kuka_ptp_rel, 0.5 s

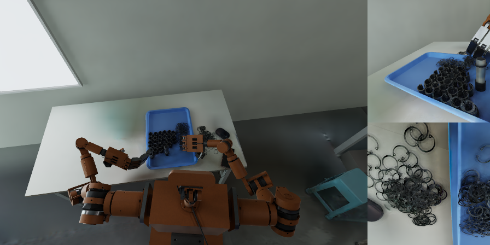R joints 137 -89 -122 -74 -113 -66 103, 491 -57 79, 28 -57 -77, -87 -49 5, 108, tips -130 -34 145, -217 -157 116, -195 -189 113, -166 -214 101. L joints -96 -55 -119 85 -106 -135 -21, 407 430 181, 94 1 -35, 14 -93 35, 121, tips -131 38 143, -216 177 107, -192 209 104, -161 232 94. Camera -166 12 1399, 56 4 -83, 6 -100 0

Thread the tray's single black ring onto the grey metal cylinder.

R: PTP_REL {A1 -0.20, A2 0.07, A3 -0.45, A4 0.26, A5 0.05, A6 -0.01, A7 -0.55}
R: GRIP(107.6)
